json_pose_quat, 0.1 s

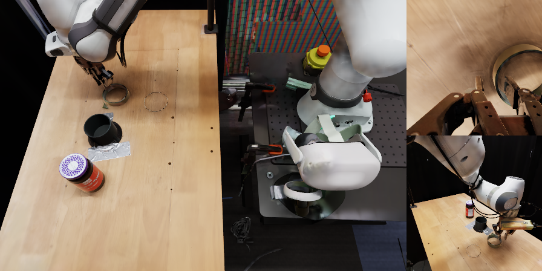R 699 -56 41, 2 0 -100, -86 50 -2, 32. Camera 326 463 725, 4 -45 -89, -100 -7 -1
{"arm": {"position": [0.699, -0.056, 0.041], "rotation": [0.007, -0.499, 0.867, -0.006], "gripper": 0.032}}

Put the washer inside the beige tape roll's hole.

{"arm": {"position": [0.662, -0.039, 0.081], "rotation": [-0.021, -0.473, 0.881, 0.001]}}
